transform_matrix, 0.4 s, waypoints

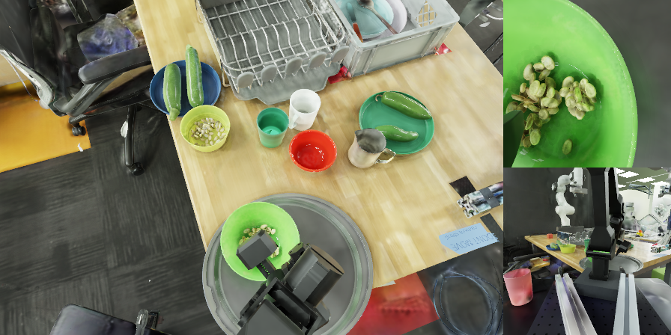R 278 11 82, 47 20 -86, -23 -91 -34, 86. Camera 164 6 743, 35 24 -91, 56 -83 0
matrix: 0.850 -0.232 0.473 0.278 -0.358 -0.913 0.196 0.011 0.386 -0.336 -0.859 0.082; gripper: 0.086

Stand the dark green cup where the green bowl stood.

matrix: 0.861 -0.079 0.502 0.331 -0.194 -0.964 0.181 0.060 0.469 -0.253 -0.846 0.143
